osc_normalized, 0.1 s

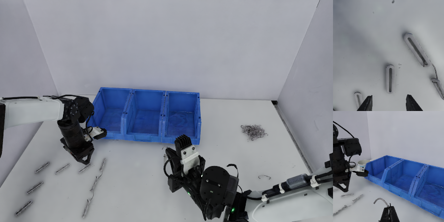R 263 -8 216, 83 56 -2, 56 -83 1, 3. L 361 301 55, 4 0 -100, -65 -76 -2, 42. Camera -133 0 706, 76 1 -65, 2 -100 2

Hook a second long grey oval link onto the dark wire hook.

[0.000, 0.000, 0.000, 0.000, 0.000, 0.000, 0.96, -0.001, -0.002, 0.000, -0.001, -0.004, 0.001, 0.10]
